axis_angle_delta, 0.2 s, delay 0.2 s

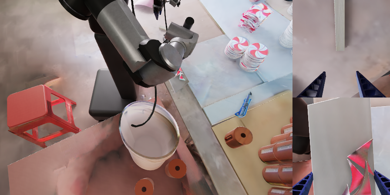R 244 -95 78, -13 31 -94, 93 37 -1, 92. L 172 265 92, 2 -1 -100, -36 -93 0, 49. Camera 186 -665 850, -7 42 -91, 100 6 -5

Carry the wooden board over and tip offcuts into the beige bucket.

right position: 3.8 -3.8 5.1; rotation: 0.01 0.00 -1.00 17.4; gripper: 5.1
left position: 0.0 0.0 0.0; gripper: 5.0
